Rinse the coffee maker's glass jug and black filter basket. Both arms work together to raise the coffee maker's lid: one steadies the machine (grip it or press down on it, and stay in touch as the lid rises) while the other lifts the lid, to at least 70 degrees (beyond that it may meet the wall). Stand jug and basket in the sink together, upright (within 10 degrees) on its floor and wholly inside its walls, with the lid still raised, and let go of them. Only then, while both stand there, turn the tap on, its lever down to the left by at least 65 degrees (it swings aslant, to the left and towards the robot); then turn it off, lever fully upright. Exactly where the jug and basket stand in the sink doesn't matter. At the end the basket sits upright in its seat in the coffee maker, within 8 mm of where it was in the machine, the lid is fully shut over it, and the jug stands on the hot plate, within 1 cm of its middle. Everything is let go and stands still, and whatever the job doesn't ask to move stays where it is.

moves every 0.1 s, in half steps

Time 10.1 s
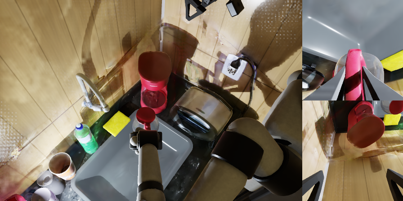C556 R533612408474595516437496422089e610560360 L496715343501591540400501500023e506631253

L492510449
L482524450501494504490
L498528463
L505546481
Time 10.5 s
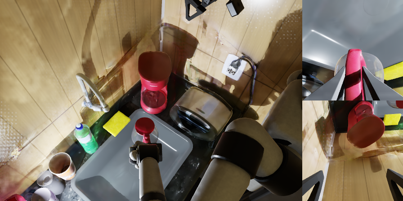C556 R533612408474595516437496422089e610560360 L495721333500592540400502498023e508626249

L499560498501498502490
L489562509504498505490
L485528523508500506490
L489530522507500505490
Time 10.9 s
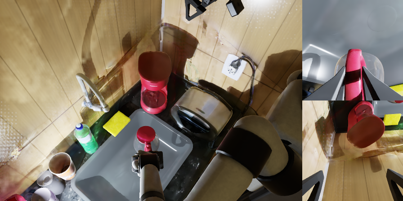C556 R533612408474595516437496422089e610560360 L496733332500592540400502496023e506628254

L492544519504498505490
L495556509
L504538507
L503528513
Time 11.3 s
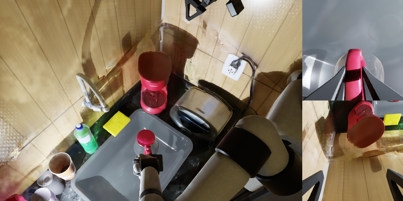C556 R533612408474595516437496422089e610560360 L496742332499592539400501495022e505633259

L494524515
L493522514
L496510511e493494523
L496508511e493492526
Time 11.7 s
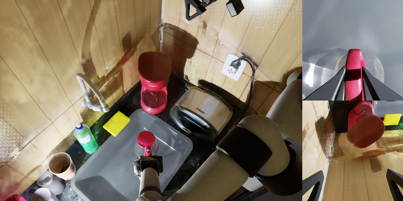C556 R533612408474595516437496422089e610560360 L496748331499592539400501496022e504634262

L490504516
L485504520505498503490
L491504515
L496508511e495494525
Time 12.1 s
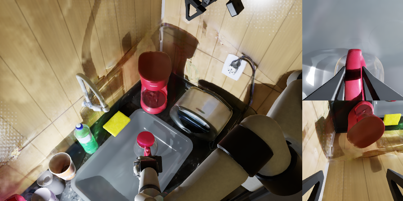C556 R533612408474595516437496422089e610560360 L495749333499591540400501495022e504635265

L496512508e494492531
L493502511503500503528
L493498514503500503528
L495498507501500502524
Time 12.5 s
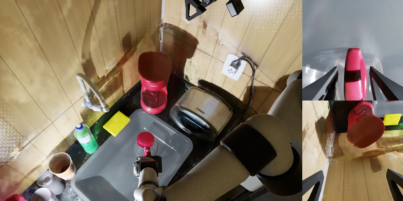C556 R533612408474595516437496422089e610560360 L495750333498591541400500495046e503634268

L498498504501500502506
hold
L497500503
L497500503
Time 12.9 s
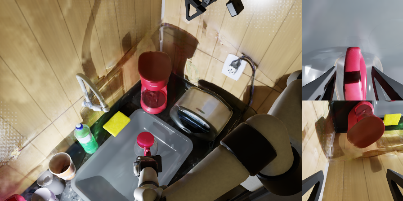C556 R533612408474595516437496422089e610560359 L495750334498591542400500495049e503633268

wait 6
R486520486507498499491 L500472500
R472542472514496499491 L500444500
R468558464521496494478 L497428503498500501496
R468556467522496495483e502496493 L492432499e502438496
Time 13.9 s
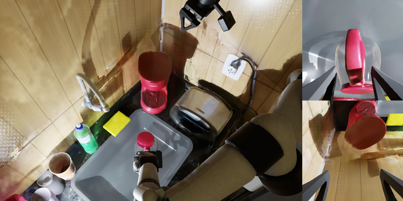C556 R529619404475594524439503421071e609560356 L495741336498590543400500496048e503628266

R470554470520496496492e505498506 L497438500e503440497
R474556475517496496485 L498446510500500500493
R481564487521498494485 L498452520502500499493
R484552487516496492493 L499470508
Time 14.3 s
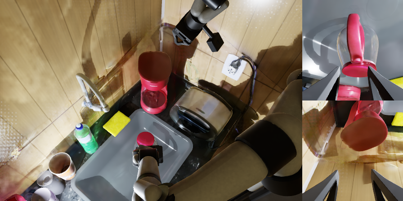C556 R522632398476590536441516421046e608559355 L495730337498591542400499495039e504618266

R491538489512496493495e494504518 L503470516500500500492
R492528499512500498495e502504527 L507464528502500499492
R495536497509500498485 L509470555507504499488e495488525
R496542495512498496489 L504484569510506500493e490504539
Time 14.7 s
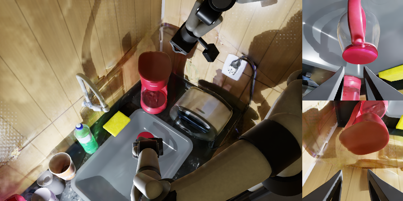C556 R520638396477588543442524422032e606560357 L495725345498589545400500496025e503616268

R493536495510498497495 L510492569510508500500
R494552492513496497482e482506512 L515500565510506497494
R491566495519496498482e476508517 L513504570512506498494
R490574485515494496491 L516506570512508498500
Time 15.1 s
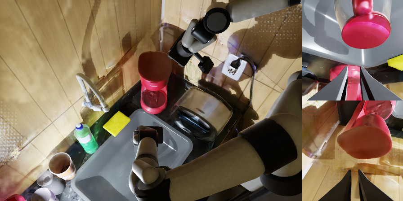C556 R519646395478584550444531423010e603561358 L496724357500586551400499500017e501620275

R486570483516494497491 L520506569512508498494
R486570486518494500490 L516504570513508497494
R498548491512496498500e478512521 L511504542507506496500e497518525
R503520497e501510536 L510504512e499506511
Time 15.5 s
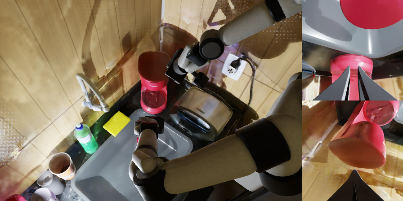C556 R517660392477579557448540424000e595563360 L498724371502582558400500505011e500625282

R494526499507498502500 L507502525503504497500
R494524499507498502500e488510523 L506504521e500508516
R497548484510496500500 L514502543507506496500
R497534490507498502500e481514521 L512500531506504498500e501510520
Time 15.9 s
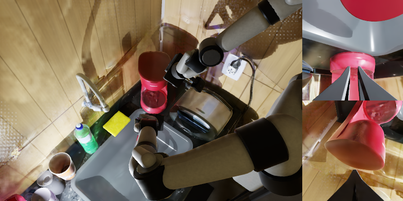C556 R515664392474574562447542427000e593565364 L499725376504580560400500507011e500627285

R493540488508496501500 L512502540507504499500
R496526493506496501500e485516523 L507502525e500510516
R492530491507496502500 L510504528504504499500
R496522493e488514520 L507502518e501506514
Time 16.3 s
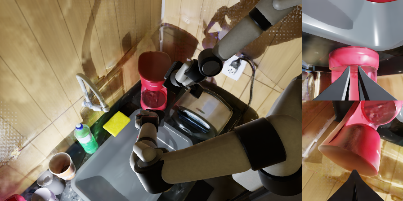C556 R514670390472571564447545428000e589568368 L499725381504578563400499508011e500629289

R495522494506498501500 L508502522503504497500
R496528488506496501500 L509500526505504496489
R494526489507496502500 L510502528506504498489
R501520494e490516519 L510502518e503502516
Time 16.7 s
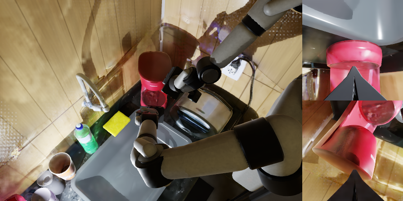C556 R512674389470569566448546428000e585571369 L500725386505576565400499509000e501631292

R500516497503498500500e492516522 L510504512e502498519
R498514494501498502500 L507502512500504497500
R496512495504498502500 L505498516
R498514494 L507500515503504497500
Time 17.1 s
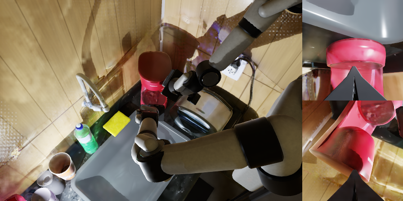C556 R512676388469567567448547429000e584573371 L500726389507575566401499511000e501631295

R499516496506498501500 L507500515
R497514497 L507500515e505492522
R497512497e493514516 L508502509502502499500e505490522
R499506498e498512517 L507498505
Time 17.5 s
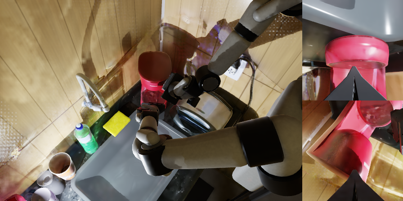C556 R512679387468565569449549429000e581575372 L501726392508574567401499512000e502631298

L503496503
hold
hold
hold
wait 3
